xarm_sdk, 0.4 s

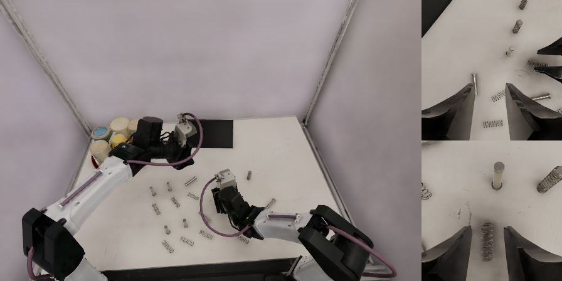R 303 -89 54, 82 26 -51, 31 -95 1, 39. L 374 24 232, 41 -72 -56, -86 -51 2, 36. Camera -105 -46 859, 66 -1 -75, -5 -100 -3
right.set_servo_cartesian([303.3, -89.0, 54.4, 179.2, -59.4, 18.8])
right.set_gripper_position(380)
left.set_servo_cartesian([374.0, 23.8, 231.9, 178.3, -55.6, -58.1])
left.set_gripper_position(358)

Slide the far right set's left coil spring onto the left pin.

right.set_servo_cartesian([302.3, -87.2, 27.3, 179.1, -58.9, 19.3])
right.set_gripper_position(371)
left.set_servo_cartesian([374.2, 23.8, 232.0, 178.3, -55.6, -58.1])
left.set_gripper_position(360)
